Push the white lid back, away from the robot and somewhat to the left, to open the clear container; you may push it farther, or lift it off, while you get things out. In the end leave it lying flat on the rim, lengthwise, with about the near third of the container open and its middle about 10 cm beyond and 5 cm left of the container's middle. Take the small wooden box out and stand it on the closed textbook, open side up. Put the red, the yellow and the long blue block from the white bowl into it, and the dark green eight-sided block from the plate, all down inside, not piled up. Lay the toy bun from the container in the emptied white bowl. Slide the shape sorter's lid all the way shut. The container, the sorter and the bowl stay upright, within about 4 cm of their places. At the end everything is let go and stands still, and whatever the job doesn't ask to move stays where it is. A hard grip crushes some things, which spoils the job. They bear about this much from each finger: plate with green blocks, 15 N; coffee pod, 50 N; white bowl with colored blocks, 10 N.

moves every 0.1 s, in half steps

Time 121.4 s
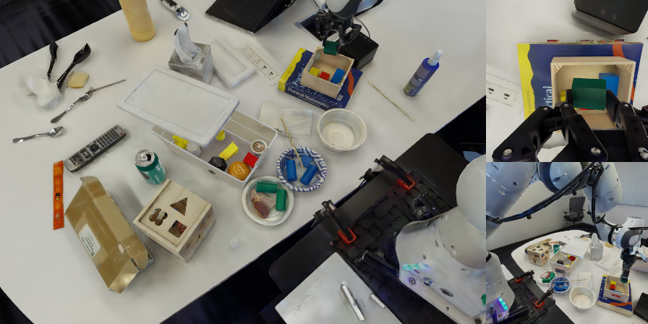C563 R571687448503600503587499451042e600553355

R496512498492498507490
R494512496492498507490
R494512496492496507490
R494510498494498506490
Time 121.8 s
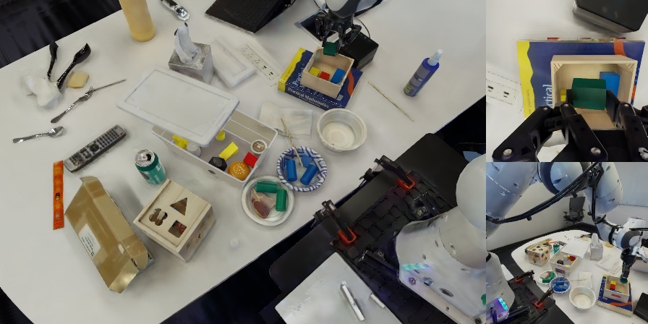C563 R570688448502600501588499452042e601554356

R496508500496498504490
R498504500
hold
hold
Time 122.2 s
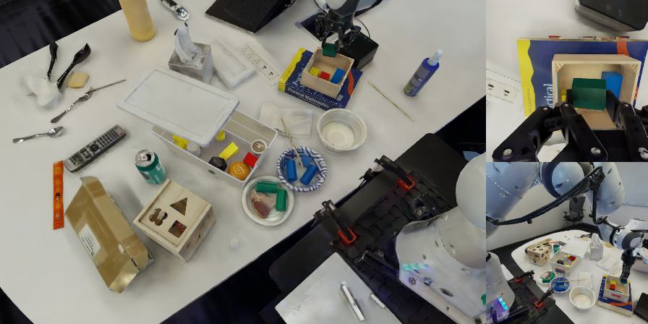C563 R570689448500600500588500452042e602555357

hold
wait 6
R502522498
R502546498
R502564498
